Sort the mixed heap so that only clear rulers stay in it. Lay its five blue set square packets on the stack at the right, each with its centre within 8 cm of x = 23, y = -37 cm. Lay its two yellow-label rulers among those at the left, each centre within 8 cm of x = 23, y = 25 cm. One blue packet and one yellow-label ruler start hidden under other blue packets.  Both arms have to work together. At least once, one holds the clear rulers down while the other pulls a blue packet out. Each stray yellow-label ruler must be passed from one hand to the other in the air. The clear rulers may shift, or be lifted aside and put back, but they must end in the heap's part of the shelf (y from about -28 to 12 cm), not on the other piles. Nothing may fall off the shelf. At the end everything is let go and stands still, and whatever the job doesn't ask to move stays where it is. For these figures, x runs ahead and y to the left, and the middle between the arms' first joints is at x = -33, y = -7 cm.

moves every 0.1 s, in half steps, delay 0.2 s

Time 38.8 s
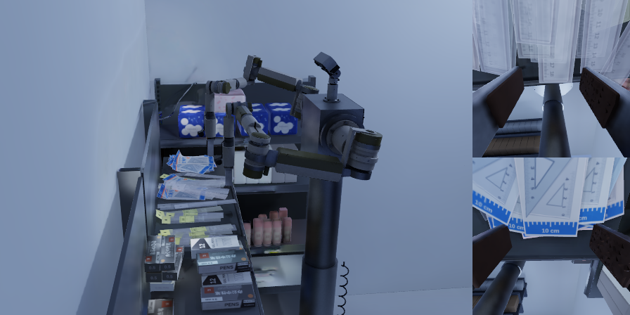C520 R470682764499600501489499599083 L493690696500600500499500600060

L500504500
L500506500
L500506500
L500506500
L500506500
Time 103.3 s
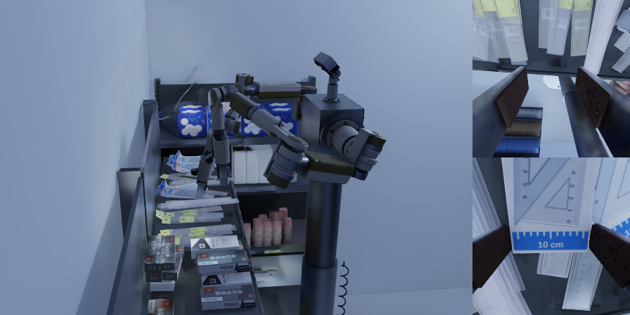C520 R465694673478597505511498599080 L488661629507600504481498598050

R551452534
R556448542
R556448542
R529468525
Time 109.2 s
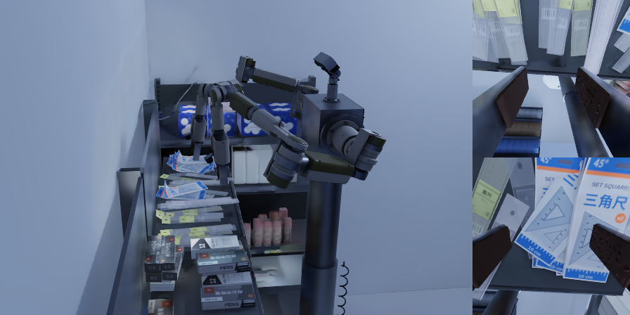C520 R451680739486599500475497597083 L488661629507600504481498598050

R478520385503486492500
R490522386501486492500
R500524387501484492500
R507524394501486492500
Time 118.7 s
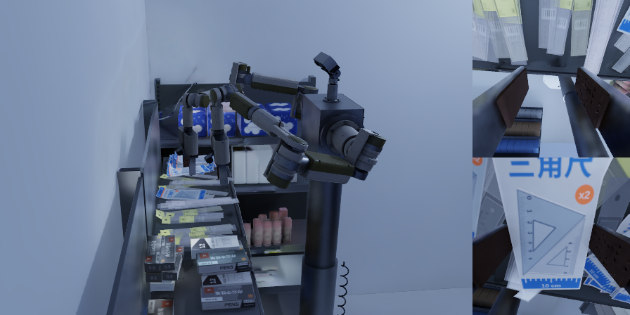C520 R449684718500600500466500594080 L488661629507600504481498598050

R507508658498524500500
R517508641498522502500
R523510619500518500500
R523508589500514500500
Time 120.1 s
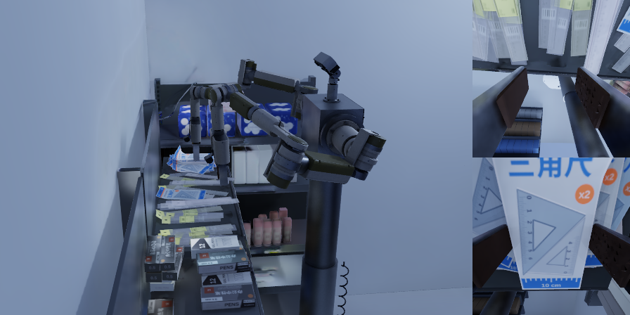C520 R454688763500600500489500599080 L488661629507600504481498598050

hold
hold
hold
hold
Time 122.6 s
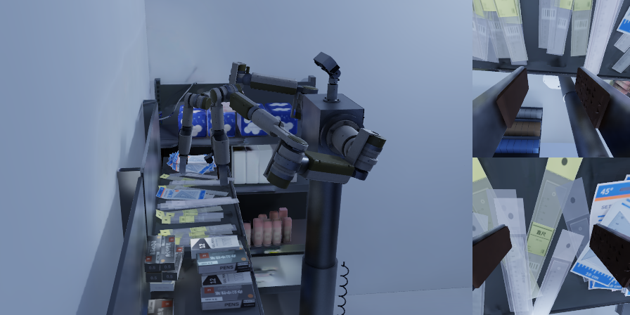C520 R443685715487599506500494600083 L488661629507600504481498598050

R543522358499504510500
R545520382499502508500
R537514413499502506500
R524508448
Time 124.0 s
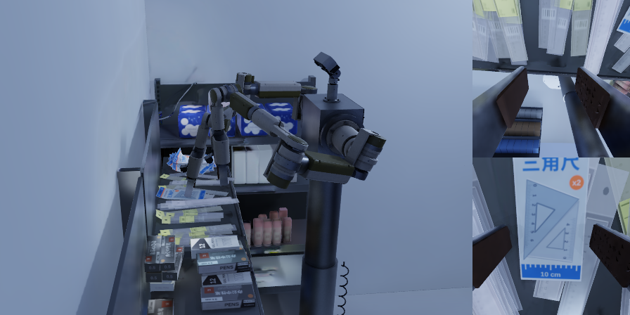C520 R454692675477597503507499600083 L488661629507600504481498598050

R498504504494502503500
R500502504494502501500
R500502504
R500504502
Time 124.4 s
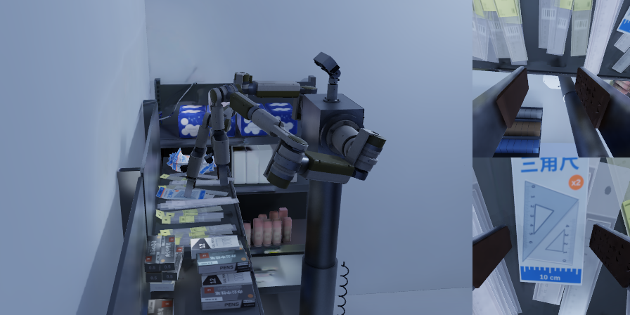C520 R453693676476597499508503600083 L488661629507600504481498598050

R502506500
R502506500
hold
R500504500
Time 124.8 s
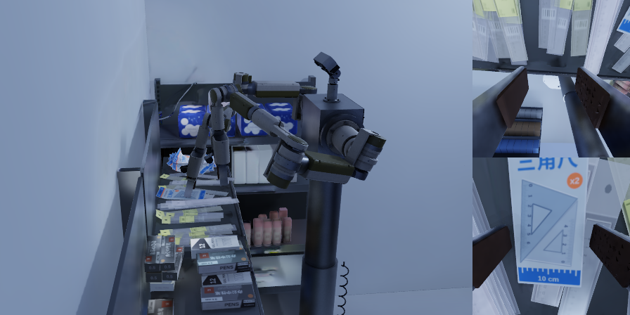C520 R454693676476597499508504600083 L488661629507600504481498598050

R500504500
R500504498
R500504500
R502502498
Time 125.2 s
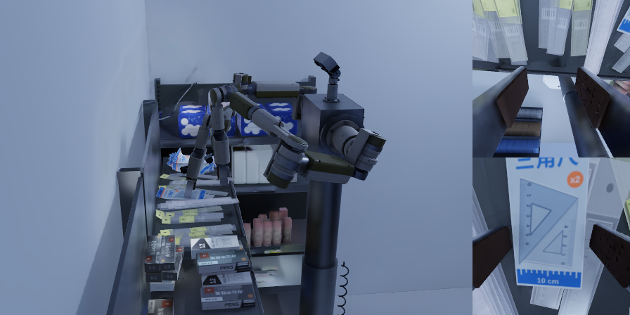C520 R453694676476597499508504600083 L488661629507600504481498598050

R500500500
hold
R502498500
R502496498
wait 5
R500500496
R500498496
R500498496
R498500496
hold
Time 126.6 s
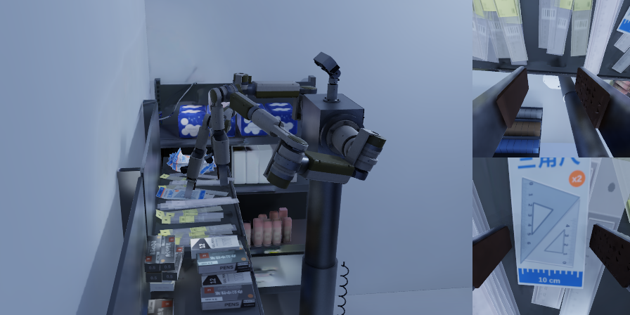C520 R453694676476597498508504600083 L488661629507600504481498598050

R502502498508500501500
R502504498514498501500
R505504494514498501500
R502504496514500501500
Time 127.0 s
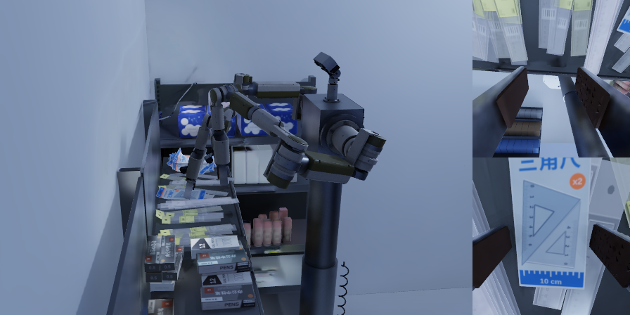C520 R453694675475597503508499600083 L488661629507600504481498598050

R502502496508498501500
R502502496
hold
hold
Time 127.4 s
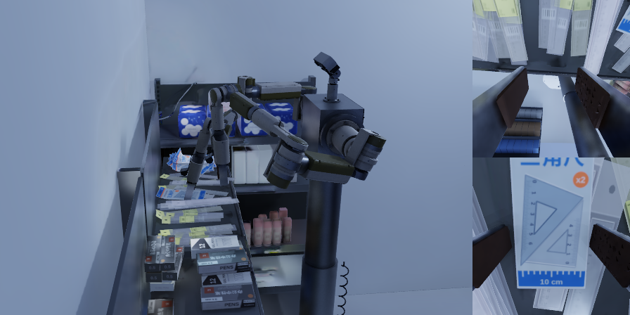C520 R454695675474596509508493599083 L488661629507600504481498598050

R500502500
R502504500
R500504500
R500500500
R500500500
R500500500
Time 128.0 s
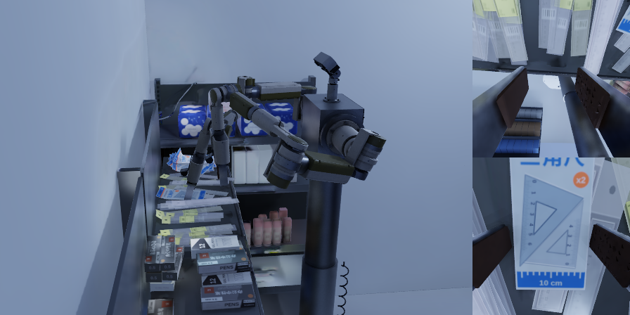C520 R454695675474596509507493599083 L488661629507600504481498598050

hold
R498500502498500500500
R498502500496498500500
hold
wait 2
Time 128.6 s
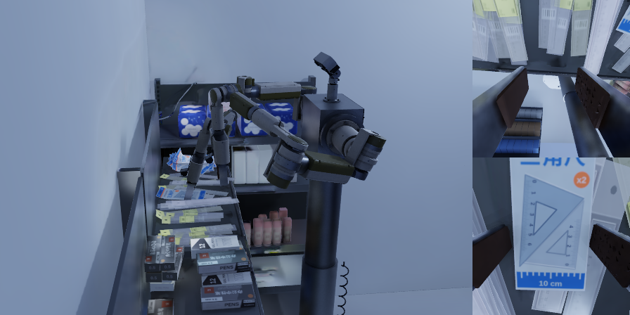C520 R453695675474596508506494600083 L488661629507600504481498598050

hold
R500502500496500502500
R500502500494498501500
hold
hold
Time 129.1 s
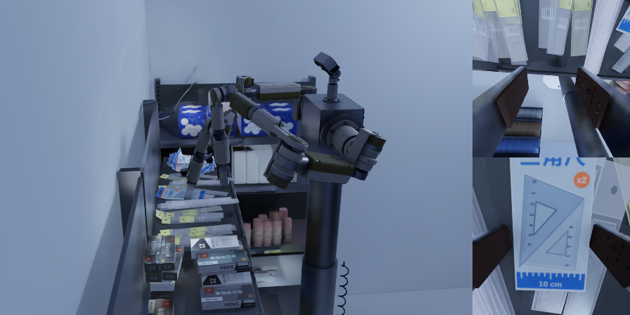C520 R453695675473596506506496600083 L488661629507600504481498598050

hold
hold
R500500500500500500491
R500500500500502500491
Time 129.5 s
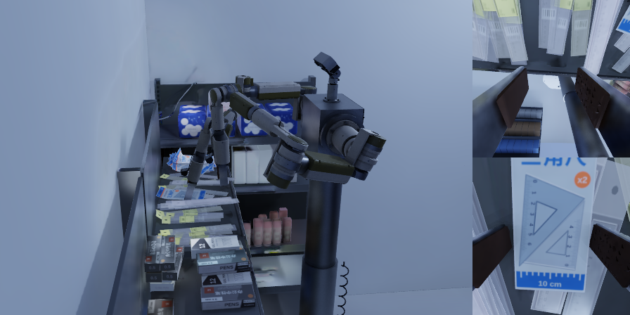C520 R453695675473596505505496600083 L488661629507600504481498598050

R500500498500500500494
R502500498500500500495
R502502498498500500495
R500502498498500500504
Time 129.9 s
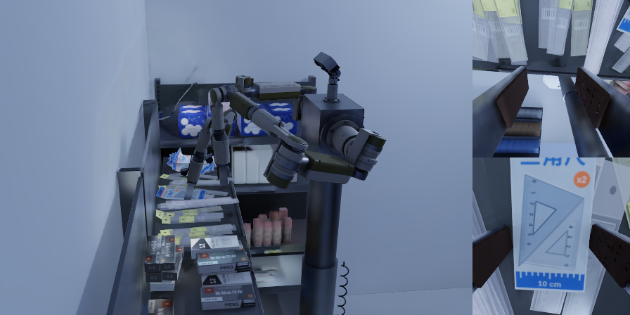C520 R453695675474596506506495600081 L488661629507600504481498598050

hold
hold
hold
R500488500
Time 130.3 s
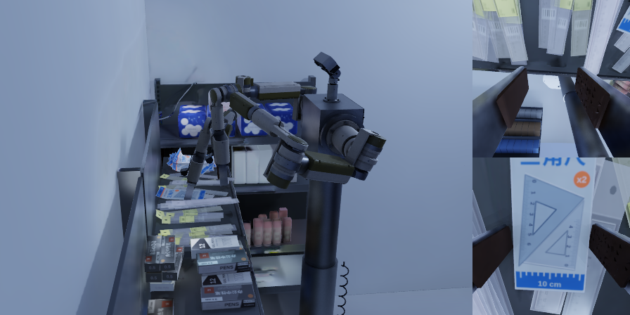C520 R453695675474596506506496600081 L488661629507600504481498598050

R500478500
R525466515
R547456529
R551452536
R551452536
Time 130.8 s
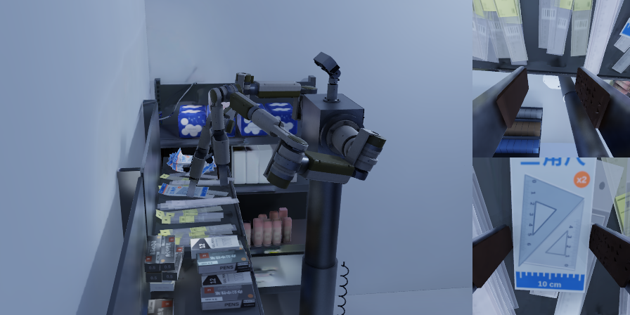C520 R457690677474596506507496600081 L488661629507600504481498598050

R528472521
R505490509
hold
hold
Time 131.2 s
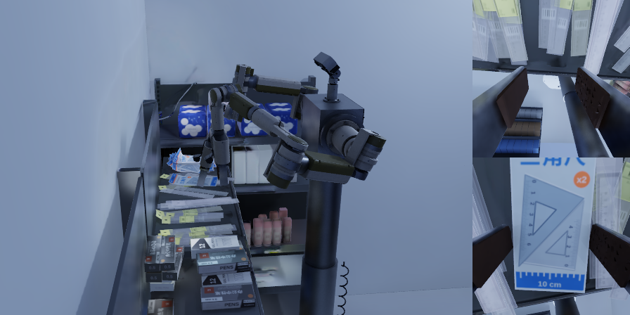C520 R465683682474596506506496600081 L488661629507600504481498598050

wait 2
R497500506
R485500527500498498500
R468498555498494498500
R457496584496494500500
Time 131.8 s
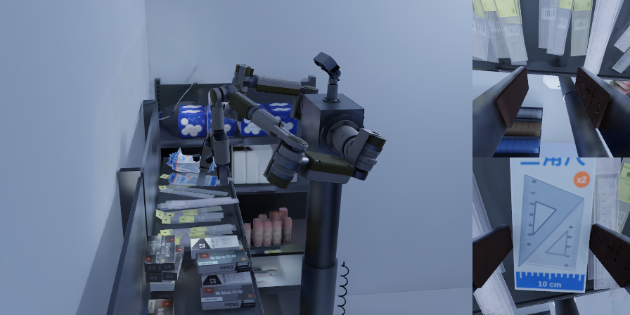C520 R465683684474596506506496600081 L488661629507600504481498598050

R452498610496494500500
R452500628496494500500
R459500642496492502500
R470502652496492502500
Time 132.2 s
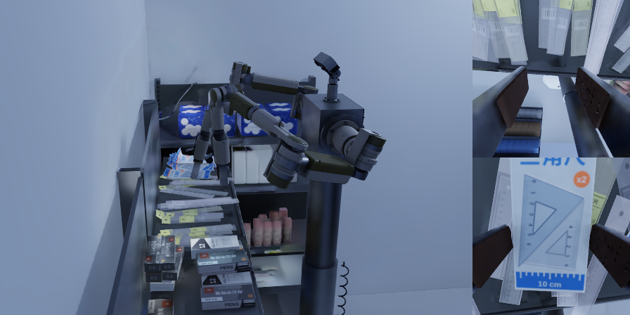C520 R456683702475597502501498600081 L488661629507600504481498598050

R483504655496492502500
R498506651496492502500
R511506642496494502500
R519508627496494502500
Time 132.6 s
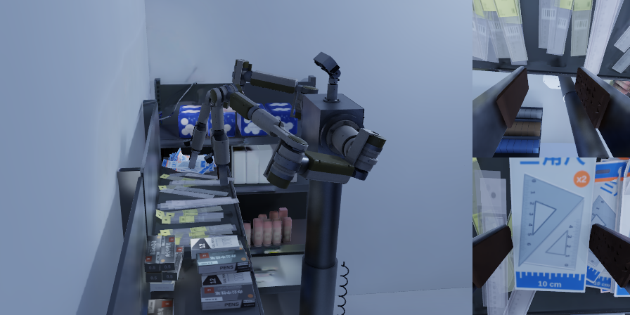C520 R451684736473596497492501600081 L488661629507600504481498598050

R525508609496494502500
R527508587498496502500
R523506565498496502500
R514502538
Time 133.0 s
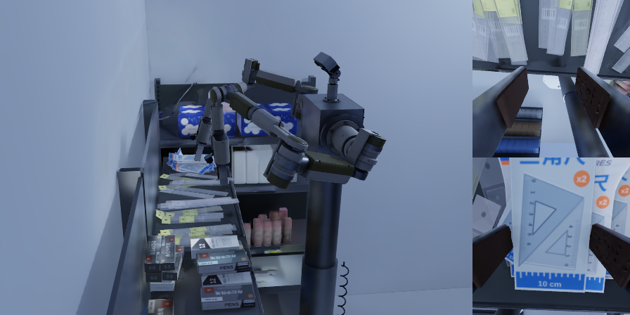C520 R456685759472596493487503599081 L488661629507600504481498598050

R504500515
hold
hold
hold
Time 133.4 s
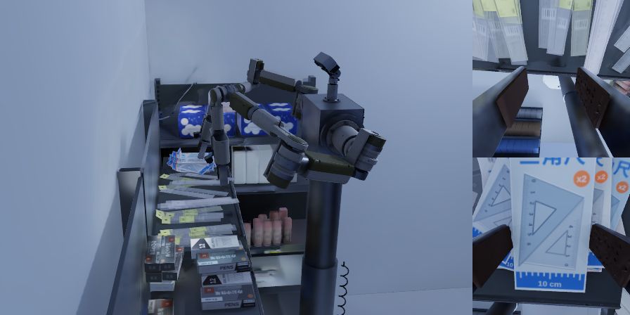C520 R458686763472596492486504599081 L488661629507600504481498598050

hold
R500508500
R500520500
R502522500
R502512500
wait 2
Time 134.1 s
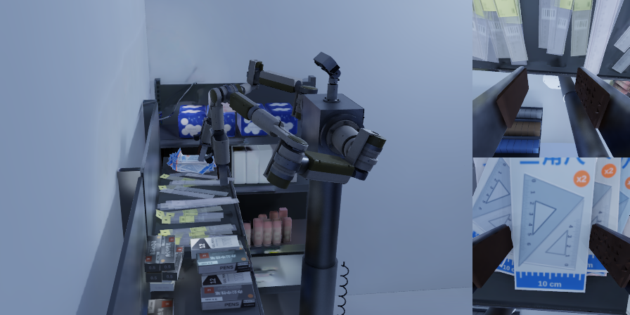C520 R458689763472596492485504599081 L488661629507600504481498598050

hold
hold
R500498500500500500514
hold
R500486500
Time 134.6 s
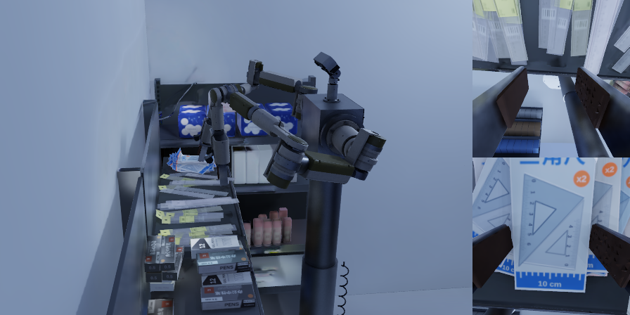C520 R458689763472596492486504599082 L488661629507600504481498598050

R500472502
R498450500
R498432500
R498454498
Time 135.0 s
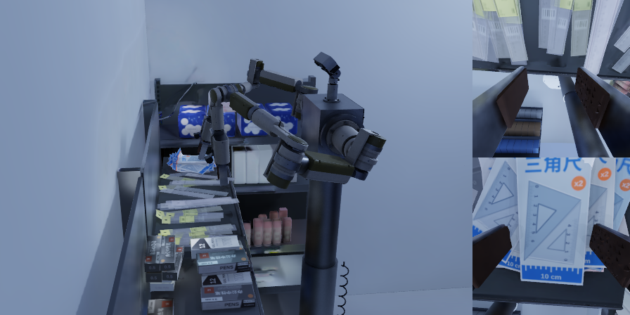C520 R458683763472596492486504599083 L488661629507600504481498598050

R498486498
hold
hold
hold
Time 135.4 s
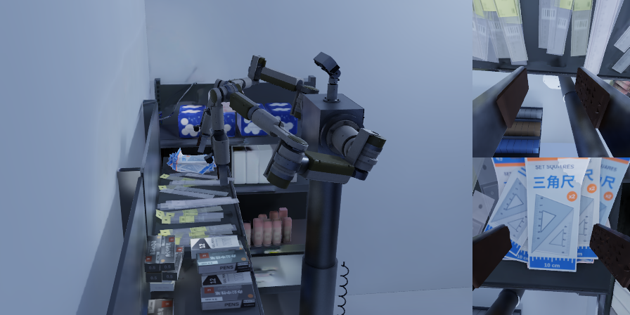C520 R458678763472596492486504599083 L488661629507600504481498598050

R496500496
R484504476500502496500
R471508451501504494500
R464514426503504492500
R464520404503506488500
R468526384503506486500
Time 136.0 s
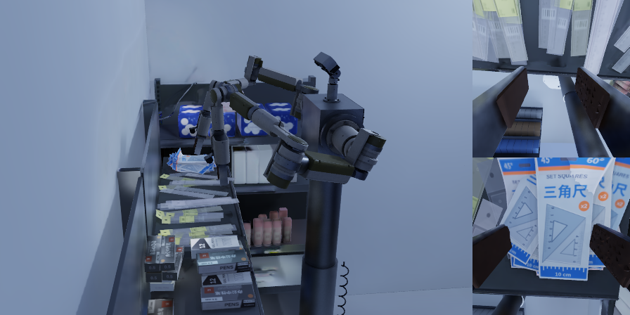C520 R452679754475597493489504599083 L488661629507600504481498598050

R478532371503506486500
R490536364503506486500
R504536366503506488500
R515534375503506488500
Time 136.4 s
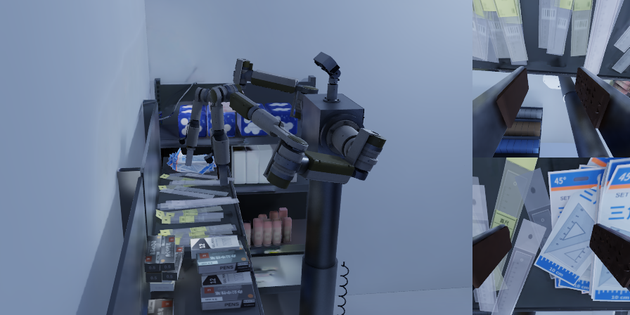C520 R447685729485599497495502600083 L488661629507600504481498598050

R521532394503504490500
R521524418503502492500
R515514449
R506506479
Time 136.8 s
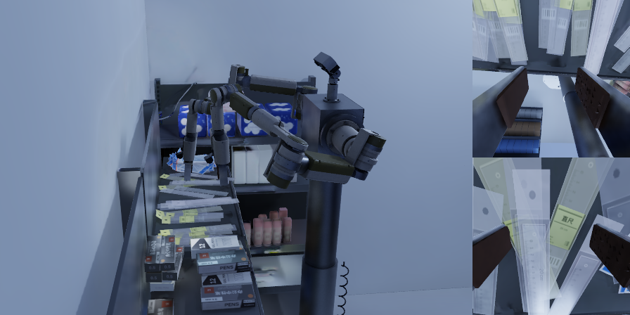C520 R450691708492600499499500600083 L488661629507600504481498598050

R502502496
hold
hold
hold
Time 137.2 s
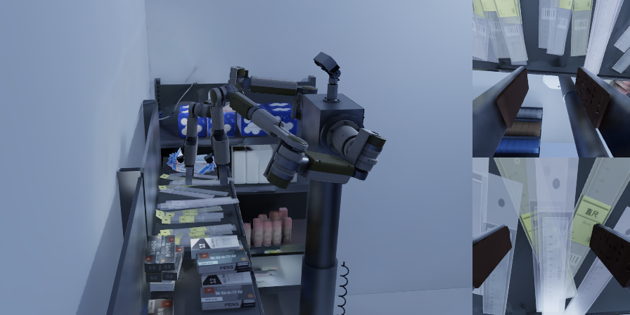C520 R451692705492600500499500600083 L488661629507600504481498598050

hold
R500502500500500500471
R500504500500502500471
R498504500500502500489
R498504502
R500506500
